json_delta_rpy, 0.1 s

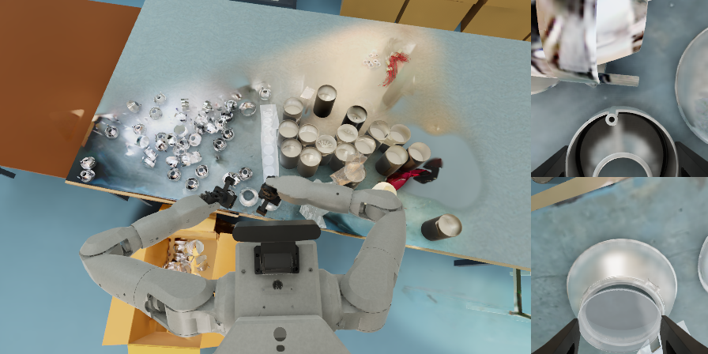R 415 -2 53, -1 -1 -100, 50 86 -1, 53. L 445 206 20, 36 -23 -90, -52 -85 1, 66. Camera 57 16 1399, 33 0 -94, -3 -100 -2

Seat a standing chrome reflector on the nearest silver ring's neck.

{"right": {"position": {"x": 0.1, "y": 0.4, "z": -2.2}, "grip": 0.55}, "left": {"grip": 0.67}}
